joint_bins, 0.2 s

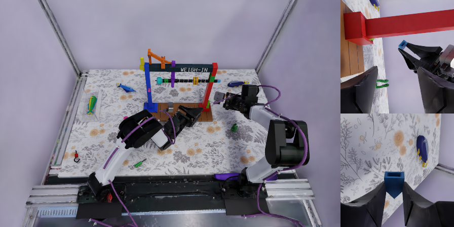R joints -3 88 49 -3 -11 -79, 419 -329 113, 74 15 -65, 67 -22 71, 25. L joints -51 137 61 78 -12 -84, 366 -140 93, 78 -63 5, -10 -5 99, 60. Camera -199 42 899, 57 -4 -82, -3 -100 2

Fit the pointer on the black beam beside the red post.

136 122 115 161 132 119 0 128 129 129 128 128 128 174
